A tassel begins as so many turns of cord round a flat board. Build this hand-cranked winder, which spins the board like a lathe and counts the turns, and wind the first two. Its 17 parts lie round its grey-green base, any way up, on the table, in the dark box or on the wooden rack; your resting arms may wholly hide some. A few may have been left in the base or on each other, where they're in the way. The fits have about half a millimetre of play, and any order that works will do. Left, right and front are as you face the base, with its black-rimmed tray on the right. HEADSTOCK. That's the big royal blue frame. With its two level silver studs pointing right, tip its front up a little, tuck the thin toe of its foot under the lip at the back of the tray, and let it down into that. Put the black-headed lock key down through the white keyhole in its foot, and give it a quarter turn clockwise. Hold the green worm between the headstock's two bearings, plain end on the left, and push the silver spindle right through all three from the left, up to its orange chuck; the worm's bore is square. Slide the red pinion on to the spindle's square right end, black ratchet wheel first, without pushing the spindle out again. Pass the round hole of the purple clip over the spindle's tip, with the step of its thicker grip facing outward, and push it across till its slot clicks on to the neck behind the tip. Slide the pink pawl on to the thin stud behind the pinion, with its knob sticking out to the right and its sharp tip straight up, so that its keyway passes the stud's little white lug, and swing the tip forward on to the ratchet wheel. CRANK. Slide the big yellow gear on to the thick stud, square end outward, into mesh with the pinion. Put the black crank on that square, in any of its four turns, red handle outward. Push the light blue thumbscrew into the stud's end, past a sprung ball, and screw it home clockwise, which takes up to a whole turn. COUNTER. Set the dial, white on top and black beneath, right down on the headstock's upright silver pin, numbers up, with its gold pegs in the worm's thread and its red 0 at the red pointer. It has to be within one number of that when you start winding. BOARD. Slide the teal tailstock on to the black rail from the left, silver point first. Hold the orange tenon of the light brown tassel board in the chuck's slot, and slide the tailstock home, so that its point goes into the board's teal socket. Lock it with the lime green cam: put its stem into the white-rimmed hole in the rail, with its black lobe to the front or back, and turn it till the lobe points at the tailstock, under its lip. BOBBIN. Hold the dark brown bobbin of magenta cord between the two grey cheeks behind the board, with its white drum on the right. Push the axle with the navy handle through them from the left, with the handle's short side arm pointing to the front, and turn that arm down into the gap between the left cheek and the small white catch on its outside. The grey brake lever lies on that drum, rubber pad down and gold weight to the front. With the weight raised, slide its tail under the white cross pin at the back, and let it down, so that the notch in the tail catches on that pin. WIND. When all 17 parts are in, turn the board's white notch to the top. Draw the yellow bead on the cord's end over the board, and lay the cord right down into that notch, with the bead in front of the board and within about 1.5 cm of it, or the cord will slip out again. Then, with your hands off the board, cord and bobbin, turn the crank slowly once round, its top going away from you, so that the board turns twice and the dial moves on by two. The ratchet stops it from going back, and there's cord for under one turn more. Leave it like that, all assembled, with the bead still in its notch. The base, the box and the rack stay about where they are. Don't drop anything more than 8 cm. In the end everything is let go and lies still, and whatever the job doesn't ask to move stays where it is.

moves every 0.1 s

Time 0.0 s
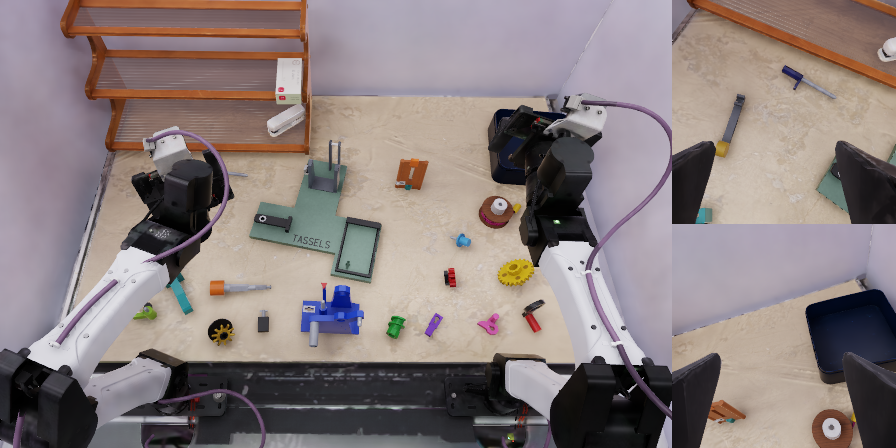C561 R589667389520508598596520479090 L435690374468540586592493538090

R476514487494486504500 L523501494498521491500
R451528473488472509500 L546502487497542482500
R437534461485464512500 L554499479498553477500
R432530455485462513500 L553494473500556476500
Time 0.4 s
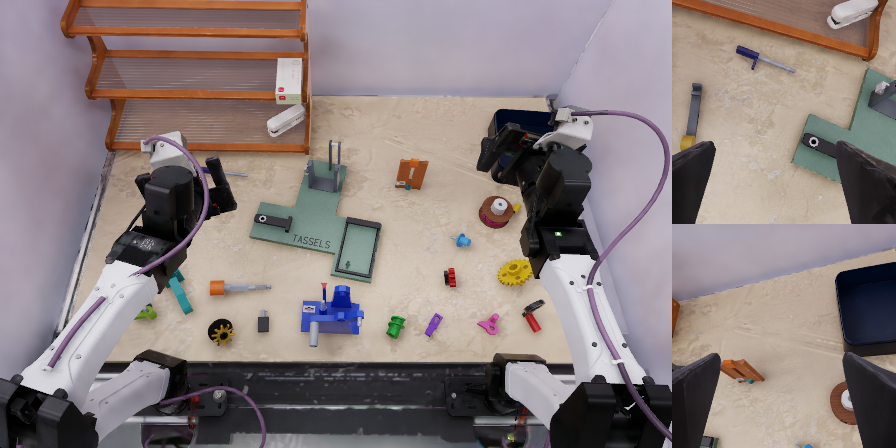C561 R580674383500517598597525496090 L443691371499544590597479511090

R433527455487462513500 L553492472501556476500
R434528456487463513500 L554493470501557476500
R434529455486463513500 L544497475500550478500
R434527455487463513500 L534498481500543480500
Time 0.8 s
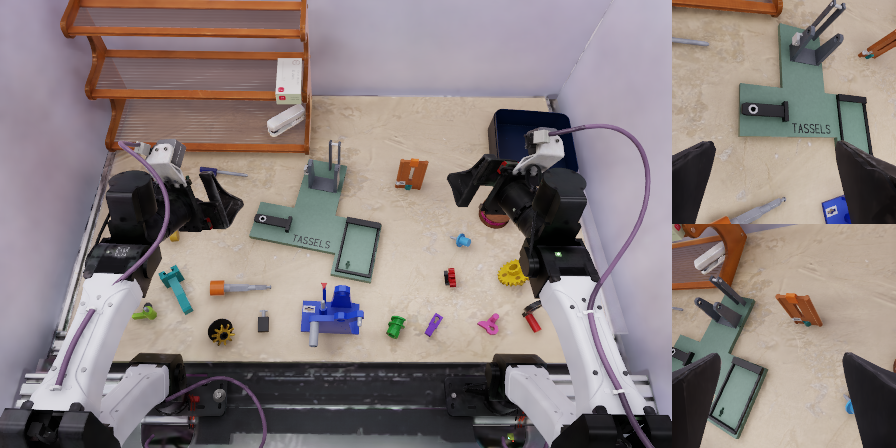C561 R563682371466527590590537523090 L451691365545542579586458473090

R438526457488466512500 L525498488501531486500
R443528459488468510500 L519495491503521491500
R460518470491478507500 L515490493506513496500
R476508482495486505500 L510489496506509498500
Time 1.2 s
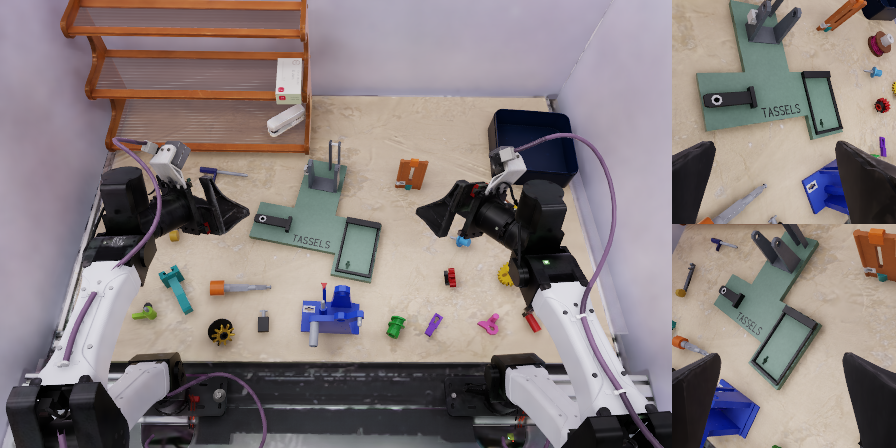C561 R549689361442532575578548540090 L455692363562539568576449461090

R488500491498493503500 L506491498506506499500
R493499495499495502500 L504492499505505499500
R494500496499496502500 L503493499505504499500
R495500496499497502500 L502495500503502500500
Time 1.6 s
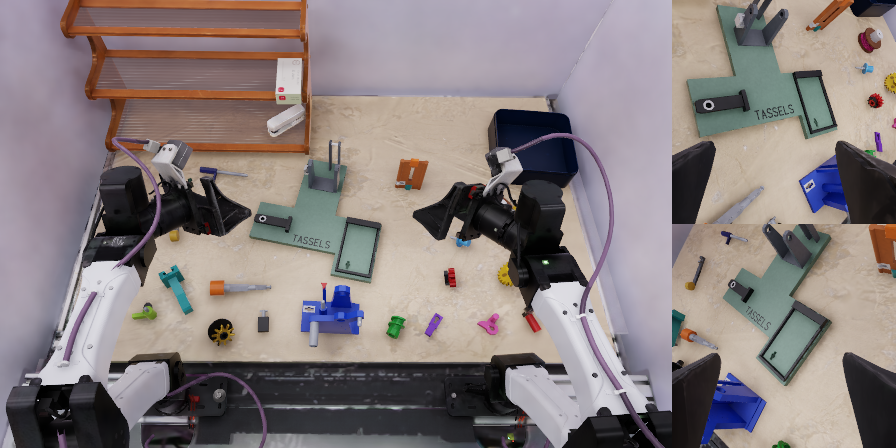C561 R547689360439532572576549542090 L457691363565536567574449455090

R496500497 L500497500
R497500498
R498501499
hold
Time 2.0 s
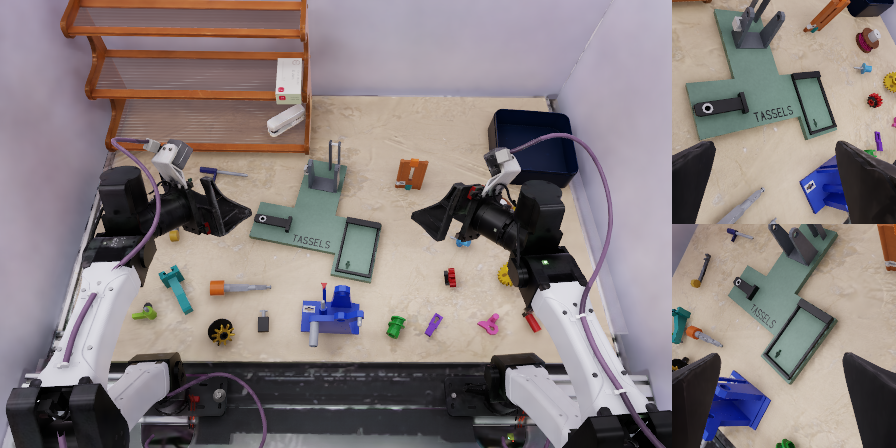C561 R546689359437532571575551543090 L457690362566535567573450454090

hold
hold
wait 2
R517520500494487483500
R534540499487475467500
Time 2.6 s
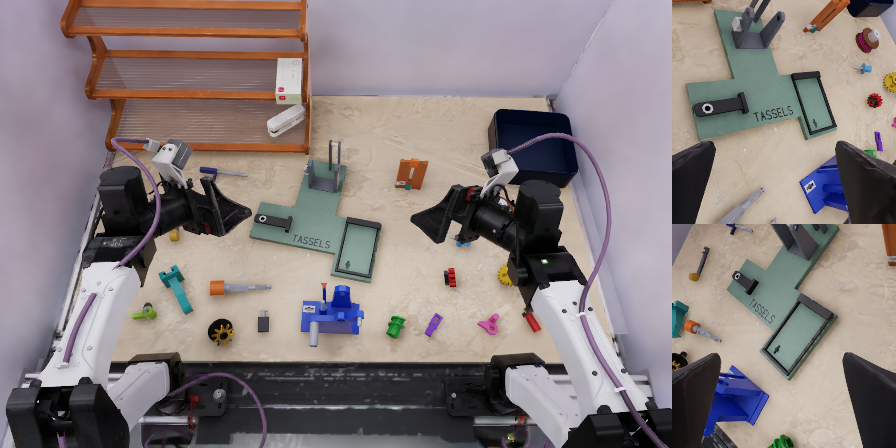C561 R547692359436537568575548545090 L457690362566535567573450454090

R547542508486467458494
R554538514487464457494
R555534511487462457492
R559525512489463456500
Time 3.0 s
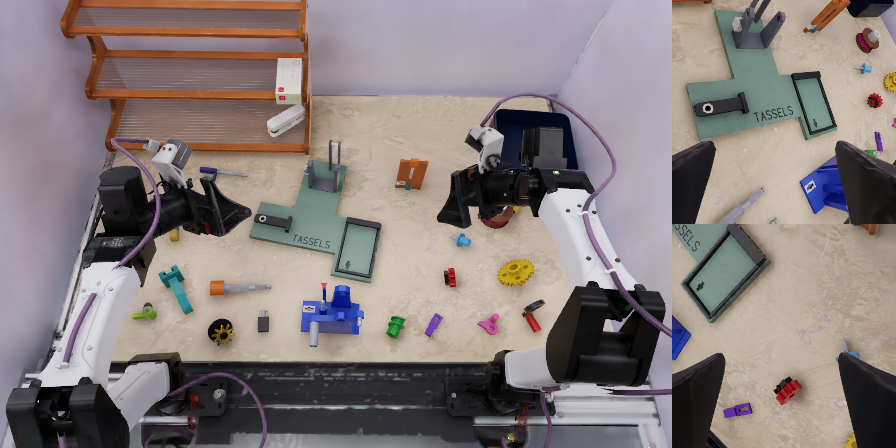C561 R562704370441570541575527561082 L457690363566535567573450454090

R564526515488464454494
R568529514486466453500
R570528515484467452493
R571525516484467452500
